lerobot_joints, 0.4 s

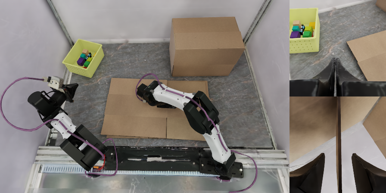R joints 55 128 98 -71 43 -26, 311 -84 79, 48 -50 -72, 85 7 52, 46. L joints 57 59 28 15 74 15, 266 418 204, 95 -30 -7, -30 -95 1, 0. Camera -166 -6 977, 46 10 -88, 13 -99 -4
{"right_j1.pos": 54.6, "right_j2.pos": 127.5, "right_j3.pos": 97.9, "right_j4.pos": -70.5, "right_j5.pos": 43.3, "right_j6.pos": -26.4, "right_grip.pos": 54, "left_j1.pos": 56.8, "left_j2.pos": 58.9, "left_j3.pos": 27.9, "left_j4.pos": 15.0, "left_j5.pos": 73.6, "left_j6.pos": 14.9, "left_grip.pos": 0}

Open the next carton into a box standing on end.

{"right_j1.pos": 54.0, "right_j2.pos": 125.8, "right_j3.pos": 95.7, "right_j4.pos": -69.1, "right_j5.pos": 42.3, "right_j6.pos": -26.8, "right_grip.pos": 0, "left_j1.pos": 56.8, "left_j2.pos": 58.9, "left_j3.pos": 27.9, "left_j4.pos": 15.0, "left_j5.pos": 73.6, "left_j6.pos": 14.9, "left_grip.pos": 0}
